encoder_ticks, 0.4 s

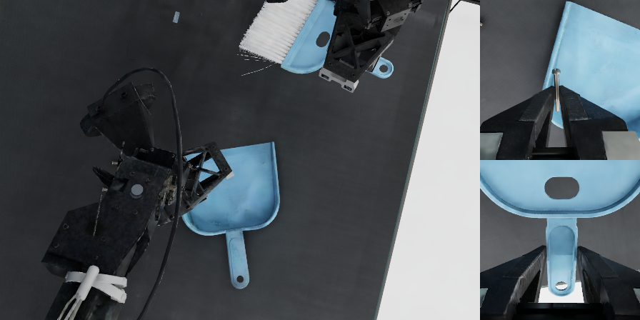R joints 40 -7 40 6 53 139, -194 -253 93, -9 2 -100, -24 -97 0, 24. L joints -1 28 -5 -1 65 -47, -14 -7 65, 0 -2 -100, -69 -72 2, 2. Camera -109 8 693, 5 -13 -99, -96 -27 -1
2499,1964,2507,2112,2647,3635,24,2033,2370,1993,2042,2789,1513,2

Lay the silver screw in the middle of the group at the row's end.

2499,1964,2507,2112,2647,3635,0,2101,2278,2170,2048,2719,1353,0
